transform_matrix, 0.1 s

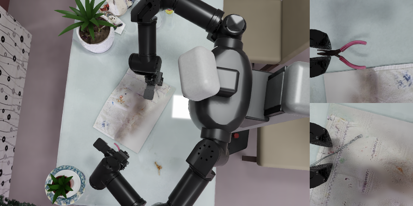R 266 -103 12, 0 0 -100, 100 -5 0, 35. L 350 321 66, 0 -1 -100, -50 -87 1, 13. Camera 201 245 1535, 3 -16 -99, -98 -17 0
right matrix: 0.049 0.999 -0.003 0.266 0.999 -0.049 -0.001 -0.103 -0.001 -0.003 -1.000 0.012; gripper: 0.035
left matrix: 0.866 -0.501 -0.002 0.350 -0.501 -0.866 -0.006 0.321 0.001 0.006 -1.000 0.066; gripper: 0.013

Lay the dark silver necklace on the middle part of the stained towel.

right matrix: 0.046 0.999 0.001 0.267 0.999 -0.046 -0.001 -0.103 0.000 0.001 -1.000 0.008; gripper: 0.034
left matrix: 0.734 -0.679 -0.004 0.340 -0.679 -0.734 -0.005 0.355 0.000 0.007 -1.000 0.057; gripper: 0.000
